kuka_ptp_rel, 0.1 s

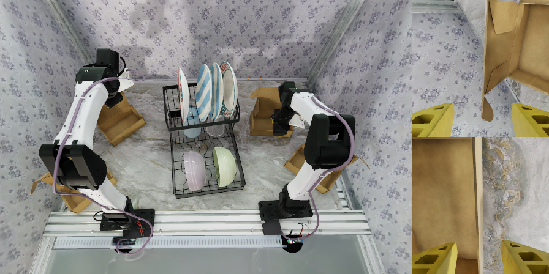R joints -5 100 71 -55 -1 92, 333 -329 74, 10 -1 -100, -99 12 -10, 35. L joints -5 97 99 -61 -29 51, 410 357 264, 47 46 -75, -55 -51 -66, 45. Camera -141 9 852, 50 -3 -86, -6 -100 -1

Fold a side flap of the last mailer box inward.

R: PTP_REL {A1 1.56, A2 -2.55, A3 -1.01, A4 1.82, A5 2.16, A6 -0.70}
R: GRIP(59.7)
L: GRIP(44.7)
